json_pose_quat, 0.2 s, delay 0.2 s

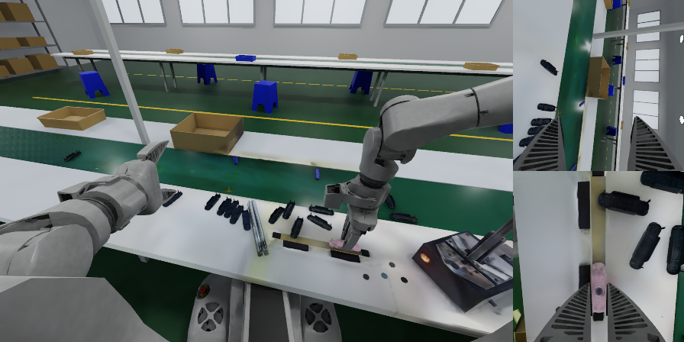R 144 -241 32, 0 0 -100, 97 -22 0, 26. L 186 251 277, 94 0 -33, 33 3 94, 119. Base. Camera -236 26 577, 81 1 -59, 1 -100 0
{"right": {"position": [0.144, -0.241, 0.032], "rotation": [0.002, 0.782, 0.624, -0.001], "gripper": 0.026}, "left": {"position": [0.186, 0.251, 0.277], "rotation": [0.414, 0.567, 0.587, 0.403], "gripper": 0.119}, "base": [0.000, 0.000, 0.000]}

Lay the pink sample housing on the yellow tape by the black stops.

{"right": {"position": [0.145, -0.243, 0.030], "rotation": [0.003, 0.783, 0.622, -0.001], "gripper": 0.020}, "base": [0.000, 0.000, 0.001]}
